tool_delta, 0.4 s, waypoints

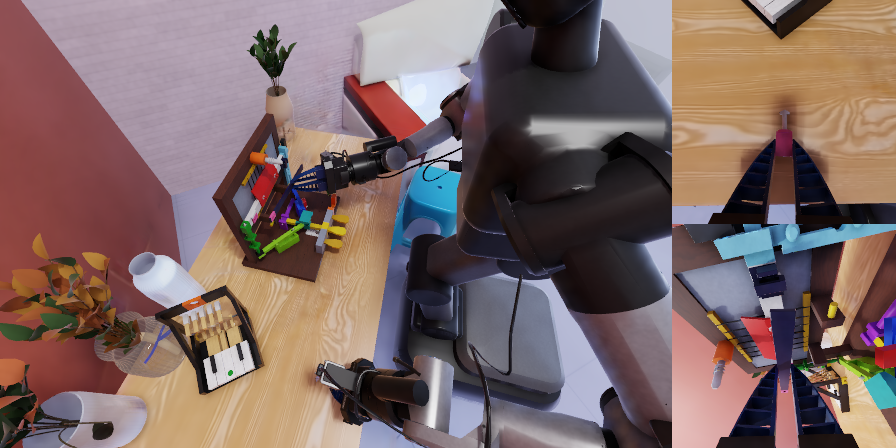R -120 591 538, -96 3 -27, 8 98 -16, 15. L -5 758 58, -55 82 16, 27 -1 96, 19. Camera 796, -1 83 56, 100 1 0

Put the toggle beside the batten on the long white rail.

R500503538504498481485 L500500500500500500481
